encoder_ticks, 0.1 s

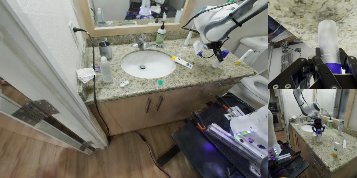R joints -3 12 -10 -132 -40 112 145, 367 -233 83, -48 -52 -70, 73 -69 1, 35. Camera 148 584 495, 53 -34 -78, -51 -86 3
2016,2184,1932,544,1592,3322,3700,35

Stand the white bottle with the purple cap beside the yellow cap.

2019,2206,1936,574,1616,3298,3694,0
